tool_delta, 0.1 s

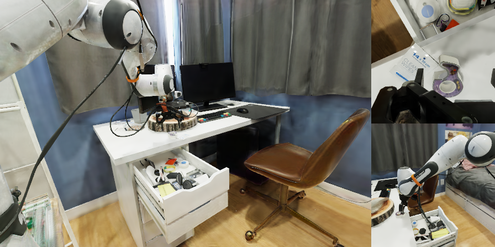R -99 303 956, 3 99 15, -99 5 -13, 83. Camera 369, -2 28 96, 100 6 0

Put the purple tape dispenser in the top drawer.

R471497515501500508500
